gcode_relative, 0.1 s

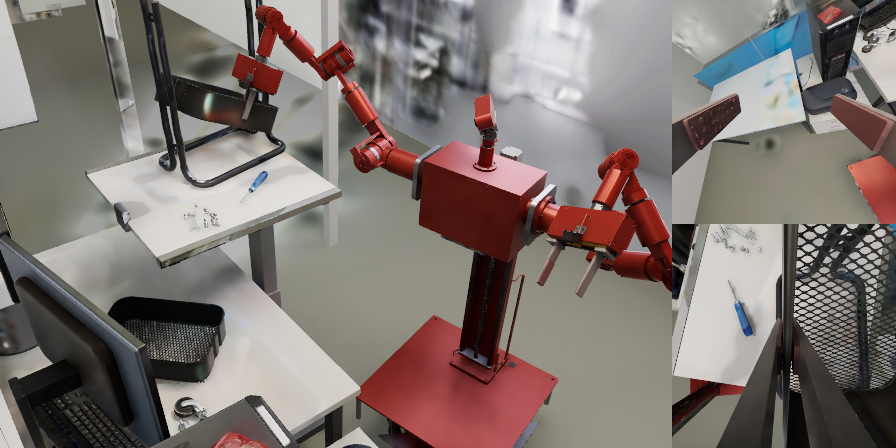R 321 -698 564, 44 -8 -90, -5 -100 7, 6. L 473 398 560, 78 -1 -62, -31 -87 -39, 94. Base. Head -61 23. Camera 1533 679 1391, -64 -53 -56, -64 77 0

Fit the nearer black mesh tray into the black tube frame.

T1 G91 G1 X-0.1 Y0.1 Z-1.7 A0.0 B2.5 C0.2 S0.0
M100 (base) 0.0 0.0 0.1
